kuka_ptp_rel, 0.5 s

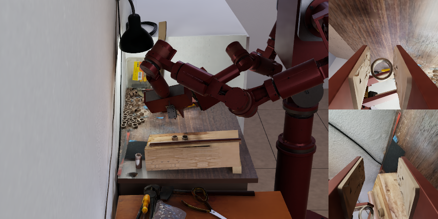R joints 114 -99 -133 -91 -22 60 116, 435 -2 131, 86 25 -45, -39 -24 -89, 29. L joints 28 97 -50 -49 -72 97 -128, 437 95 136, -33 -55 -77, 94 -16 -28, 19. Camera 477 1779 890, 0 -92 -40, -100 0 0

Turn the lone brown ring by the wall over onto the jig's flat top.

R: PTP_REL {A1 11.09, A2 0.40, A3 -3.51, A4 8.74, A5 2.01, A6 9.29, A7 -20.18}
R: GRIP(26.9)
L: PTP_REL {A1 -3.69, A2 -0.34, A3 13.84, A4 -10.04, A5 7.29, A6 3.36, A7 7.26}
L: GRIP(6.1)
